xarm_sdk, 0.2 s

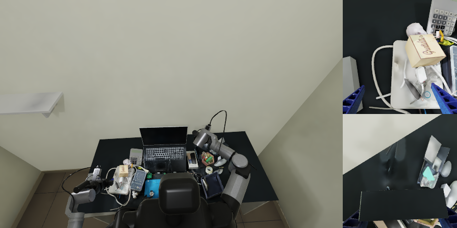R 577 -295 262, 53 -30 -79, -53 -85 -3, 88. L 333 485 186, 67 -8 -74, -10 -99 2, 103. Camera -97 1 1313, 68 -2 -73, -5 -100 -2
right.set_servo_cartesian([577.0, -295.0, 262.0, -177.8, -37.7, -33.0])
right.set_gripper_position(723)
left.set_servo_cartesian([333.3, 484.8, 186.3, 178.5, -42.5, -4.7])
left.set_gripper_position(843)

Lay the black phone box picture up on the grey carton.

right.set_servo_cartesian([551.2, -272.1, 263.8, -176.4, -35.8, -33.4])
right.set_gripper_position(600)
left.set_servo_cartesian([333.1, 456.3, 190.2, 179.2, -46.6, -7.1])
left.set_gripper_position(847)
